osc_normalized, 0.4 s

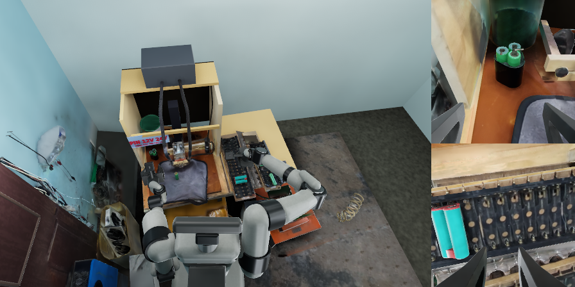R 472 -157 124, 14 23 -96, 98 8 16, 26. L 453 308 91, 92 23 -33, 25 -97 0, 65. Camera -193 -10 1291, 56 -1 -83, 1 -100 2

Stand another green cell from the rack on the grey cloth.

[0.190, -0.516, -0.051, -0.488, 0.066, 0.243, 0.44, 0.000, 0.000, 0.000, 0.000, 0.000, 0.000, -0.46]
